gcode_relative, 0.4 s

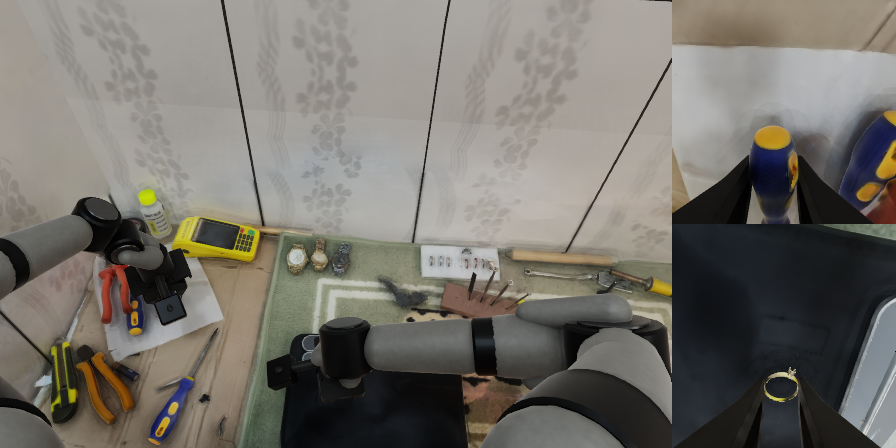R 298 -36 23, 0 1 -100, 98 18 0, 21. L 456 286 34, 0 1 -100, -50 87 1, 28. Camera -8 -35 792, 66 1 -75, 3 -100 1

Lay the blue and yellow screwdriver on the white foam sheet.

T1 G91 G1 X-0.5 Y-0.3 Z-8.7 A0.0 B0.0 C0.0 S16.8
T2 G91 G1 X1.5 Y0.3 Z-7.8 A-0.1 B0.6 C0.0 S0.0
